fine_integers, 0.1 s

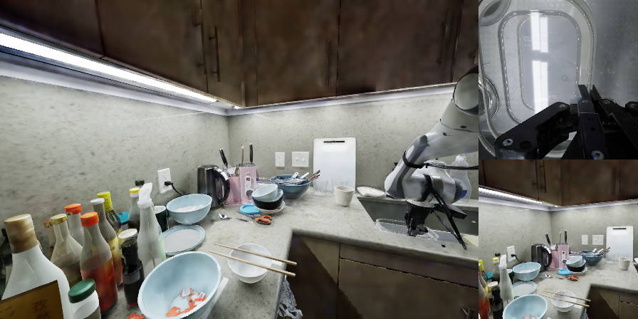R 345 -573 101, 8 -14 -99, -48 86 -16, 5. Camera 261 405 571, 79 -59 -15, -60 -80 -5
34547,-57279,10118,-7805,29880,-2382,467

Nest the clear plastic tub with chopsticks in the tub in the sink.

34752,-57567,9716,-7832,29881,-2356,11
